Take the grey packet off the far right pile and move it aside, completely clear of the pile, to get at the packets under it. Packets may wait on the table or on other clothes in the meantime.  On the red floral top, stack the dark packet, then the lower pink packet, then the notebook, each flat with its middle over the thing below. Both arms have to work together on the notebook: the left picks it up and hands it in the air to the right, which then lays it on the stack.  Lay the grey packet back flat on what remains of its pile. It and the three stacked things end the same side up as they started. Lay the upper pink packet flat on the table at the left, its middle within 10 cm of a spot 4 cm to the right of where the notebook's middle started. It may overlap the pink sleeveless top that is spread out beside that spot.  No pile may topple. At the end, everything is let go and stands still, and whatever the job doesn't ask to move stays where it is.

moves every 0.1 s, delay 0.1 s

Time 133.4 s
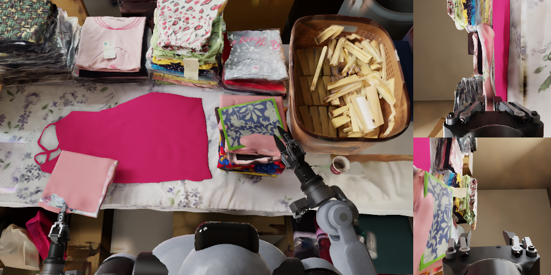C565 R557736365455498589501400499060e618752213 L380798323501503600503600497013e417739190

hold
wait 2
L487501505499498501490e496502504
L456504518496492502490e486506514
L418504533494485503490e474511526
L395497541494481502490e467513536
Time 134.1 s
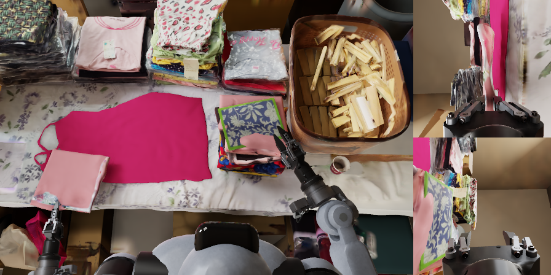C565 R557736365455498589501400499060e618752213 L368799328492507599502600493013e414740193

L392491539494480500490e467511539
L406487530495482498490e472507534
L439488518498488498490e482503523
L475494508499495500490e492501510
L495501501
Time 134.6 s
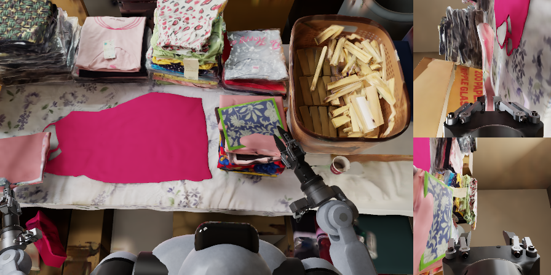C565 R557736365455498589501400499060e618752213 L326795343465514592507599487013e401744207

L499502500
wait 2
L500508500496501498508
L500513501492501497500
L499514501490500497500
L500507502494500498500
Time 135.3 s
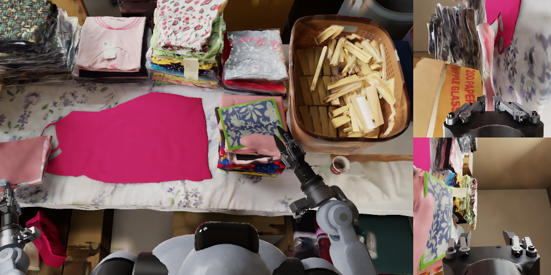C565 R557736365455498589501400499060e618752213 L325800343465523591510597479013e400742208

L500506502495501498514
L499513501492500497508
L499514502490500496500
L500513503491500496511
L499513503491501497511
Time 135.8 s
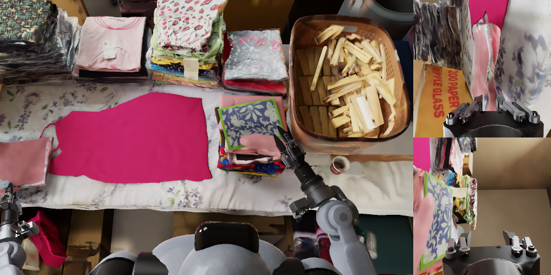C565 R557736365455498589501400499060e618752213 L325806343467537587515593466023e396739209

L500513502491501497508
L502507496495500498505
L504502488
L505501484
L503500489
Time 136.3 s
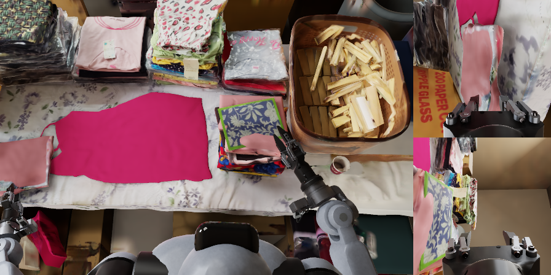C565 R557736365455498589501400499060e618752213 L326809342468546583518589458035e394736209

L504499490
L506499488
L506501485
L504501489
L503484492
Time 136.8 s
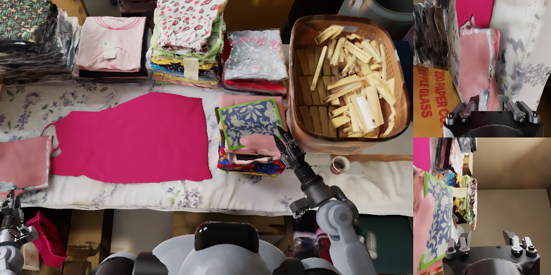C565 R557736365455498589501400499060e618752213 L328809336468546583518589458035e397734204

L504467493
L506455492501502501509
L509454491503503502509
L512453489504504502514
L514453489505504502510
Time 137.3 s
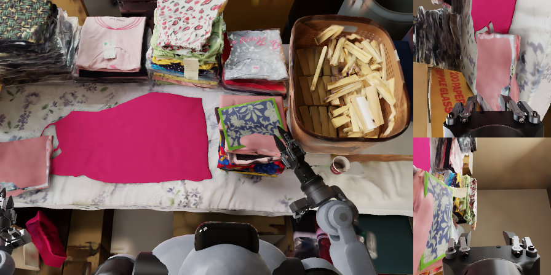C565 R557736365455498589501400499060e618752213 L331790333470543585516590460044e400726196

L513452489505504502514
L513451489506505502510
L507470493503503501506
L502492497
L501501499
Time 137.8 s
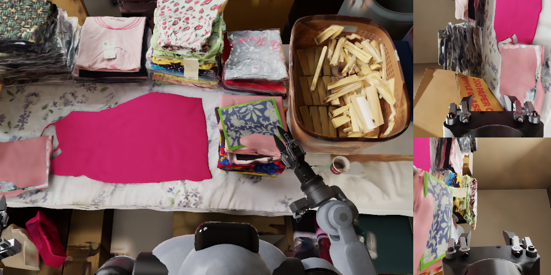C565 R557736365455498589501400499060e618752213 L336771328474535590511594467059e406720188

L500502499
L500502499
L500502499
hold
hold
hold
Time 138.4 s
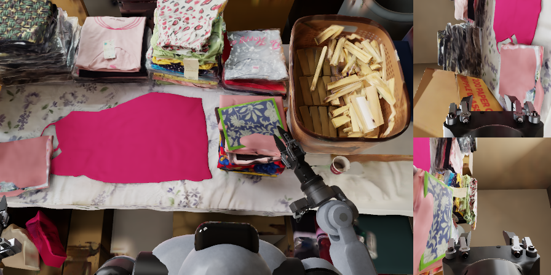C565 R557736365455498589501400499060e618752213 L336771328475535590511594466059e406720188

hold
hold
hold
hold
hold
